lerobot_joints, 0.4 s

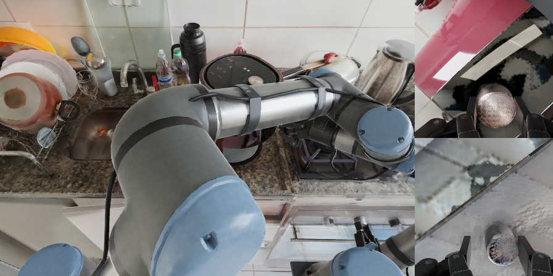R joints -153 -167 -133 -59 207 36, 247 -559 -173, 100 0 1, -1 80 59, 50. L joints -151 -127 -68 -125 157 -11, 395 -183 259, 66 71 -26, -62 32 -71, 40. Camera -110 -5 751, 64 1 -77, 1 -100 -1
{"right_j1.pos": -153.1, "right_j2.pos": -166.6, "right_j3.pos": -133.4, "right_j4.pos": -59.5, "right_j5.pos": 206.8, "right_j6.pos": 35.9, "right_grip.pos": 57, "left_j1.pos": -151.0, "left_j2.pos": -127.0, "left_j3.pos": -68.0, "left_j4.pos": -124.8, "left_j5.pos": 157.0, "left_j6.pos": -10.5, "left_grip.pos": 46}

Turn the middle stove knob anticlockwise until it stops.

{"right_j1.pos": -153.7, "right_j2.pos": -164.4, "right_j3.pos": -133.4, "right_j4.pos": -62.0, "right_j5.pos": 206.0, "right_j6.pos": -21.7, "right_grip.pos": 58, "left_j1.pos": -151.0, "left_j2.pos": -126.7, "left_j3.pos": -68.4, "left_j4.pos": -124.0, "left_j5.pos": 156.9, "left_j6.pos": -43.3, "left_grip.pos": 45}
